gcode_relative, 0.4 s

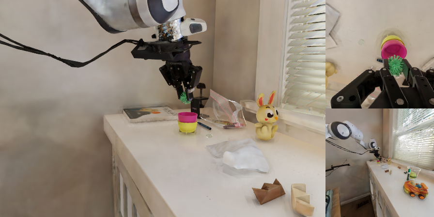R 774 211 115, 33 5 -94, -11 99 1, 28. Camera 217 -352 238, 63 75 -20, 77 -64 0

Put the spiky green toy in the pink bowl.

G91 G1 X4.7 Y6.1 Z-16.2 A0.0 B-0.3 C-0.1 S0.1
